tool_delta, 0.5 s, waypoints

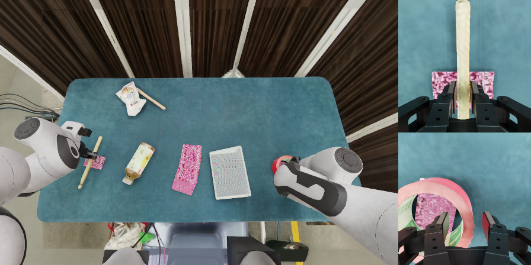R 375 796 101, 0 100 0, -1 0 -100, 40. L -464 801 188, -1 100 0, 98 1 -21, 16. Camera 846, 0 94 35, 100 0 0

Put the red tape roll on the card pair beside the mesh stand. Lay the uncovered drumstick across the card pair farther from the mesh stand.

R500500500500500500499 L501499513500501500484
